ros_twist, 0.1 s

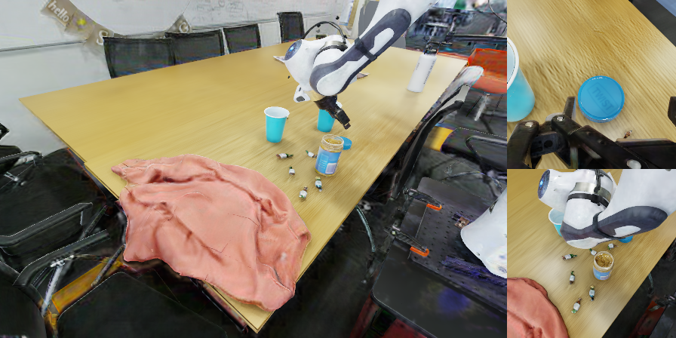R 504 -200 115, -41 -56 -72, -81 59 0, 88. Camera 252 697 533, 46 -65 -60, -79 -61 5

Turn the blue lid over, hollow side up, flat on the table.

twist: {linear: {x: 0.010, y: -0.013, z: -0.026}, angular: {x: -0.02, y: 0.02, z: 0.08}}
gripper: {position: 0.088}
